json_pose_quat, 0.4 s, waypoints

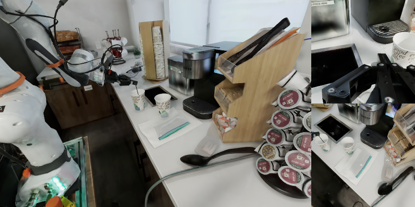R 436 235 174, 87 -30 -39, -32 -95 2, 3. Camera 225 -552 477, 33 81 -49, 90 -42 -9
{"arm": {"position": [0.436, 0.235, 0.174], "rotation": [0.099, 0.823, -0.128, 0.544], "gripper": 0.003}}

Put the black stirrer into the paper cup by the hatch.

{"arm": {"position": [0.438, 0.240, 0.147], "rotation": [0.089, 0.822, -0.132, 0.547], "gripper": 0.000}}
